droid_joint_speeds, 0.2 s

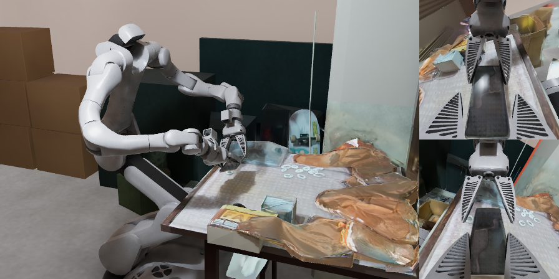R joints -61 -53 -27 -111 10 -6 53, 458 -8 110, 20 81 -56, 94 1 34, 77. L joints 65 54 20 -119 -6 16 -57, 455 45 113, 23 -72 -65, -94 0 -34, 107. Camera 976 -1663 851, -33 88 -34, 94 35 0

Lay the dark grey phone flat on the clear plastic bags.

[0.00, 0.00, 0.00, 0.00, 0.00, 0.00, 0.00, 0.54, 0.00, 0.00, 0.01, -0.04, 0.03, 0.06, 0.03, 0.27]
